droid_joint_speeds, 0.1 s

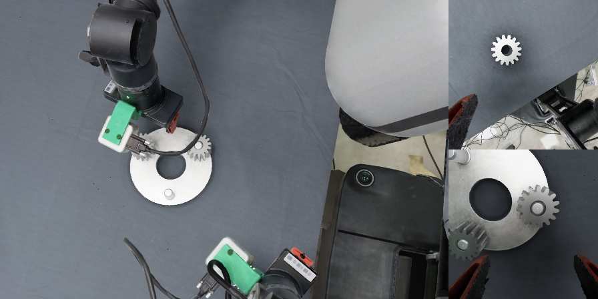R joints 24 159 -73 -18 -86 13, 392 -78 84, -1 5 -100, 96 -28 -2, 64. L joints -10 135 -19 38 88 -84, 167 139 125, 1 -31 -95, -48 -84 26, 90. Camera 219 203 831, 7 -32 -95, -98 -20 0

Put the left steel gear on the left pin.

[0.32, -0.55, 0.55, 0.32, -0.02, -0.01, 0.29, 0.00, 0.00, 0.00, 0.00, 0.00, 0.00, 0.00]
